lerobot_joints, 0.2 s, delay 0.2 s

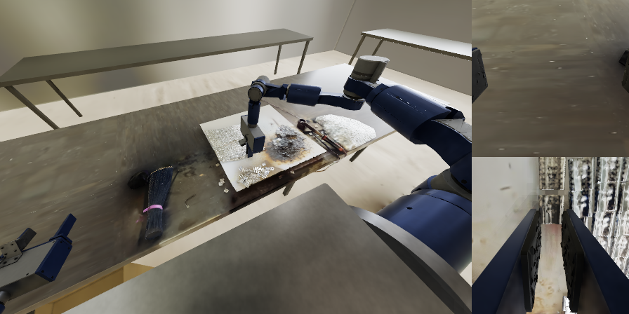R joints -7 64 2 -68 85 87 -42, 525 -294 44, 0 0 -100, 99 -11 0, 12. L joints -71 -12 166 -153 76 83 -104, 450 398 135, 93 0 -36, -1 -100 -1, 86. Torso joints 557. Base. Head -25 50. Camera 114 -28 594, 58 -28 -76, -42 -91 0
{"right_j1.pos": -6.6, "right_j2.pos": 63.6, "right_j3.pos": 1.6, "right_j4.pos": -68.0, "right_j5.pos": 84.9, "right_j6.pos": 86.6, "right_j7.pos": -42.0, "right_grip.pos": 14, "left_j1.pos": -70.6, "left_j2.pos": -12.1, "left_j3.pos": 165.6, "left_j4.pos": -152.6, "left_j5.pos": 75.8, "left_j6.pos": 83.0, "left_j7.pos": -103.6, "left_grip.pos": 100, "t1.pos": 557.1, "forward.pos": 0.0, "left.pos": 0.0, "turn_left.pos": 0.0, "pan.pos": -25.0, "tilt.pos": 49.9}

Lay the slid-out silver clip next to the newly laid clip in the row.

{"right_j1.pos": -6.6, "right_j2.pos": 63.7, "right_j3.pos": 1.6, "right_j4.pos": -68.0, "right_j5.pos": 84.9, "right_j6.pos": 86.6, "right_j7.pos": -42.0, "right_grip.pos": 29, "left_j1.pos": -70.6, "left_j2.pos": -12.1, "left_j3.pos": 165.6, "left_j4.pos": -152.6, "left_j5.pos": 75.8, "left_j6.pos": 83.0, "left_j7.pos": -103.6, "left_grip.pos": 100, "t1.pos": 557.1, "forward.pos": 0.0, "left.pos": 0.0, "turn_left.pos": 0.0, "pan.pos": -24.9, "tilt.pos": 49.9}
